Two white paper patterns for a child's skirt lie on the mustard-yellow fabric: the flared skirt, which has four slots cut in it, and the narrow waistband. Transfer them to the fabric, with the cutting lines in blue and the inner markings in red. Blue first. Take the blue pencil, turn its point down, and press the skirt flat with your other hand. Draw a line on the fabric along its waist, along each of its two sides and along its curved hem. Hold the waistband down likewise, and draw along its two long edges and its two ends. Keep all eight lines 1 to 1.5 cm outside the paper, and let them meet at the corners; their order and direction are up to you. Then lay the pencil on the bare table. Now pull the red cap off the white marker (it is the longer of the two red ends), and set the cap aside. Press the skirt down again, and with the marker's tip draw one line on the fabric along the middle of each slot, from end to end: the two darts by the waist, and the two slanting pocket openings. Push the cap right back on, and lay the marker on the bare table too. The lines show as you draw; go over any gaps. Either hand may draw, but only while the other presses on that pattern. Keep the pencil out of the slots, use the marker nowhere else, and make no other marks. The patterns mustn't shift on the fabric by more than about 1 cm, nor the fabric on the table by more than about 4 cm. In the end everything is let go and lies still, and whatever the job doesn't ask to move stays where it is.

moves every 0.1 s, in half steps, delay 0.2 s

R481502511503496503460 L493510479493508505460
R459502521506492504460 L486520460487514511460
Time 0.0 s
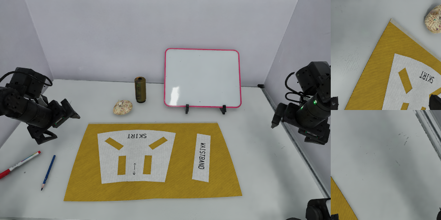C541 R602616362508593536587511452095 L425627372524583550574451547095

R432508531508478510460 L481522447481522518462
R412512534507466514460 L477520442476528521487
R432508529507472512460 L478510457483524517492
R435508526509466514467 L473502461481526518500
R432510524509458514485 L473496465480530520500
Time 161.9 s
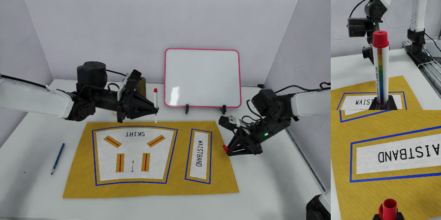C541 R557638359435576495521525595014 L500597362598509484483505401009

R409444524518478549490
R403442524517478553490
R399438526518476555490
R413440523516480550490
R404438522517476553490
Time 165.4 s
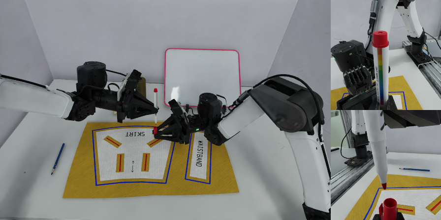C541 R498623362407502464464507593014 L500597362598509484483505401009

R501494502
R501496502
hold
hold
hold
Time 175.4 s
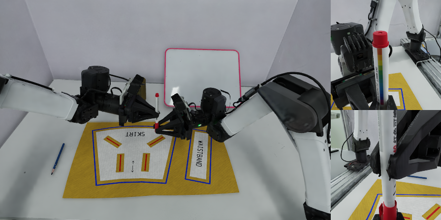C541 R498616362406500465465502594014 L501602362598510482482501402009

R500496500 L499508503
R500496500 L499508503
R500496500 L499506503
R500496500 L499506503
R500496500 L499506503
R500496500 L499506503
R500496500 L499506503
R500496500 L501506502
R500496500 L501506502
L499506503
L501506502
R498480501508498505490 L498526501491498505492
R498462501515498512490 L498544501484496510492
R498440501521498518490 L496570499476496517492
R498420501530498525490 L492596496466494525492
R498398501539500531490 L488622491458492530492
R500376500547500536490 L483646489450490537492
R501368497550500539490 L481656483445490541492
R501368497548500540490 L481656483445490541492
R501370497548500540490 L481652481447490541492
R501370497548500540490 L479648482448490538492
R501370497550500539490 L479648482448490538492
R501370497550500539490 L479648482448490538492
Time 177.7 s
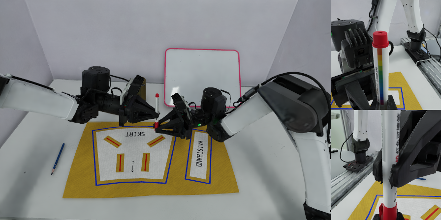C541 R498616362406500465465501594014 L501602363598510482482500402009

R501370497550500539490 L481648481448490538492
R501370497550500539490 L481648481448490538492
R501374497548500538490 L481648481448490538492
R503380497547500536490 L481652481447490541492
R502392493544498535490 L482662481445490541492
R503406490541498532490 L482674479439490543492
R500420489538498529490 L482688479436490546492
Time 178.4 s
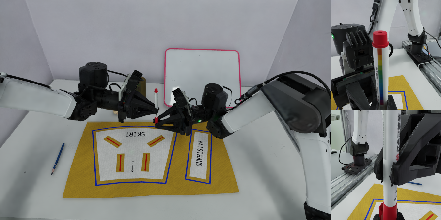C541 R498611363406498466466496594014 L500597363598508483483505402009

R500424487536498530490 L482692479434490547492
R500500500500500500490 L500500500500500500492
hold
R500512500 L503502501
R498534494494500496490 L504534501486498509492
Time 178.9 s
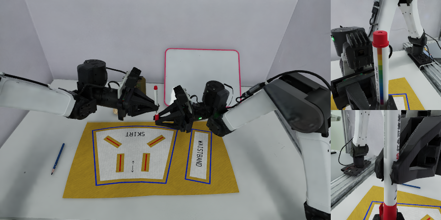C541 R498607364406497465466492594014 L500594364598506483482509402009

R497560492488498491490 L503560503479496514492
R499570492488498490490 L503572503476496515492
R498570490488498490490 L503572503476496515492
R497578492485498488540 L503564501478496514492
R495588493483500487540 L502556499479496514492
R494606496479500482540 L498538494483496511492
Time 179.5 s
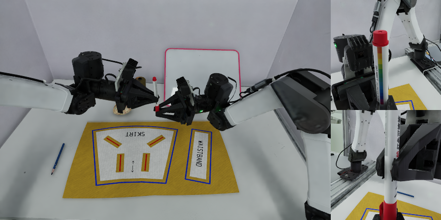C541 R498600365406494465466485593018 L500588364598503482482515403009

R495666504452502462510 L496484484
R492722520431502444506 L498438484521506486492
R489738523423502439500 L500430483524506485492
R490740525420502437500 L500428481524508483492
R488740526420504437500 L500428481524508483492
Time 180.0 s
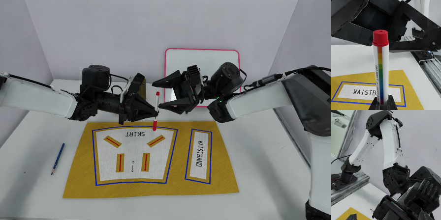C541 R499583361409486461470455584060 L500603365598513486487495401009

R489740527420504437500 L500424481526508482492
R488738526420504437500 L500426483526508482492
R490728525423504439500 L500434483524508483492
R492702520429504445500 L502454487519508487492
R493662515441504455500 L504478492512506491492
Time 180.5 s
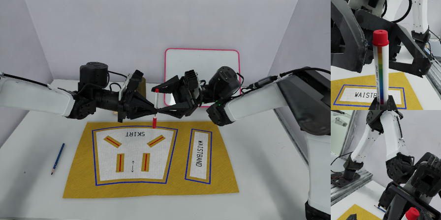C541 R498590362409488461468462587060 L500598364598511486486499401009

R492642513450502461500 L502480493509504495492
R517616524459510470500 L502486495505502496492
R545594531466518476500 L501488497
R572574536472526480500 L502492499
R584562540475530484500 L502494499
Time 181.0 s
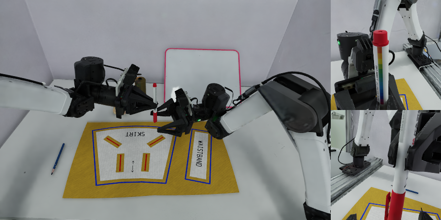C541 R499610363407495464465487593060 L499593363598507484483507402009

R572542534481526488500 L502496499
R564524524487520492500 L502496499
R560514519489518493500
R552512515490514495500 L484518502495498508492
R544512516490510495500 L467540501488496515492
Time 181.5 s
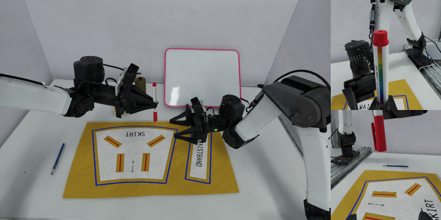C541 R513622369402500481481501598060 L499592363598506483483508402009

R523508511492504496500 L443556501482490526492
R511506502492500496500 L419566506475482532492
R505506496492498495500 L428562507477484530492
R502506495492498495500 L430558506474482535492
R503506497490498495500 L434560507474478541492
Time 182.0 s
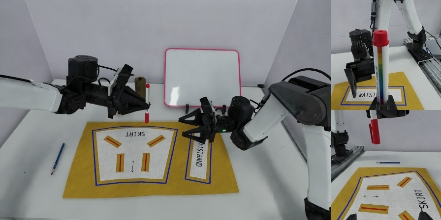C541 R519623372401500488488501599060 L492594363598513487487504401009

R503506497490498495500 L427564509471474549492
R503508497490498495500 L421552516474470552492
R503508497492498496500 L418544519476470551492
R503506497494498496500 L417548517474470552492
R501504497 L414556516470470553492
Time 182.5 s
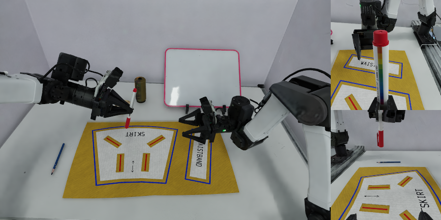C541 R519623372401501488488503599060 L480600365595532498501491400009

L412560515470470553492
L410560515470470553492
L407560514470470553492
L407562514470470553492
L405564515470472553492
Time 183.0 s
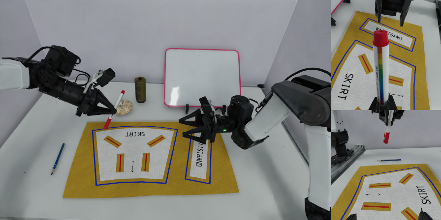C541 R520623372401502488488507599060 L467606369582557509522482404009

L404572516468472554492
L400578517465470555492
L397580516464470553492
L396578512464470553492
L393576511464470553492
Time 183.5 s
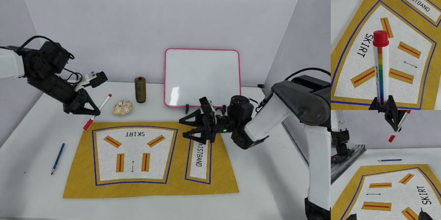C541 R520624371401502487487506599060 L452613374562577514544481412009

L393574509464468553492
L418560502470476541492
L417558500470476541492
L413558500470474541492
L426548501474478533492
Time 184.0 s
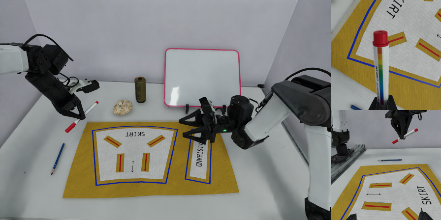C541 R520624371401502487487506599060 L437622377538592511561484423009

L415556499472474535492
L409558496469474539492
L422548496472478535492
L415552499471476538492
L409556495471476538492
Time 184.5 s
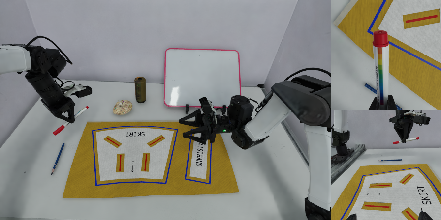C541 R520623371401502487487506599060 L425628380520598507573490432009

L421546492474480533492
L417550494473480531492
L423546492474484528492
L427544492475484526492
L430542489477486523492
